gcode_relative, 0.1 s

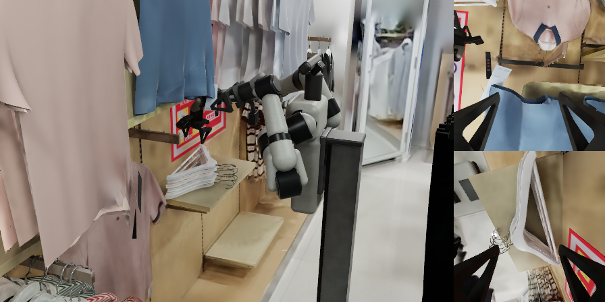R 528 -144 248, 14 -5 -99, 97 -21 15, 89. L 246 222 521, 90 -2 -43, -1 100 -8, 89. Camera -392 1670 929, 37 -87 -34, -92 -39 0

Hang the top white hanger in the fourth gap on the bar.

T1 G91 G1 X0.6 Y-1.3 Z-19.8 A-1.5 B1.4 C-2.1 S89.3
T2 G91 G1 X0.0 Y0.0 Z0.0 A0.0 B0.0 C0.0 S89.1
